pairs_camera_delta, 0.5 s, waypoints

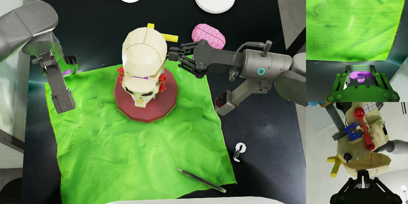R 39 -95 705, -99 -16 4, -15 75 -64, 5. L -231 -76 922, -2 23 97, -96 28 -9, 39. Camera 891, 0 -31 -95

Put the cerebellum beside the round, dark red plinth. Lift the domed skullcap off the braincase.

R: position x=+1 y=-9 z=-7 rotation rx=-11.1 ry=-2.0 rz=+0.7 grip=-5 | L: position x=+25 y=+19 z=-10 rotation rx=+3.0 ry=+1.4 rz=+2.4 grip=-39
